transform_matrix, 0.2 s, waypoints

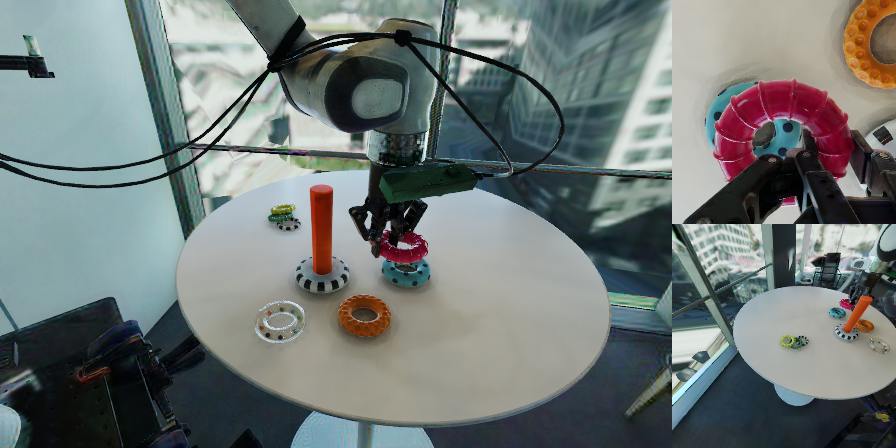R 601 -81 88, 1 2 -100, -94 33 0, 29. Camera 212 -419 417, 55 68 -48, 78 -63 1
matrix: -0.331 -0.944 0.006 0.601 -0.943 0.331 0.022 -0.081 -0.023 0.002 -1.000 0.088; gripper: 0.029

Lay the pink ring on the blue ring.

matrix: -0.289 -0.957 -0.004 0.637 -0.957 0.289 0.000 -0.073 0.001 0.004 -1.000 0.053; gripper: 0.000
